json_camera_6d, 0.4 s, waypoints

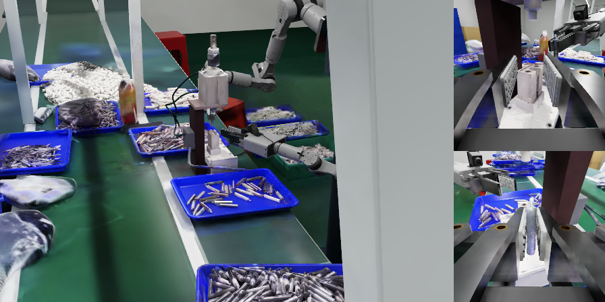R -54 -127 1975, 3 65 -76, -100 2 -3, 10. L 6 -65 1858, -75 -28 60, 66 -31 68, 28. Camera 851, 0 -92 -40
{"right": {"position": [-0.054, -0.127, 1.975], "rotation": [0.002, -0.761, -0.649, -1.000, 0.018, -0.025], "gripper": 0.010}, "left": {"position": [0.006, -0.065, 1.858], "rotation": [-0.001, -0.909, -0.416, 0.663, -0.312, 0.680], "gripper": 0.028}}

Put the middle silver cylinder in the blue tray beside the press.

{"right": {"position": [-0.091, -0.138, 2.052], "rotation": [0.158, -0.287, -0.945, -0.983, 0.049, -0.180], "gripper": 0.000}, "left": {"position": [0.006, -0.064, 1.857], "rotation": [-0.001, -0.910, -0.416, 0.663, -0.312, 0.681], "gripper": 0.029}}
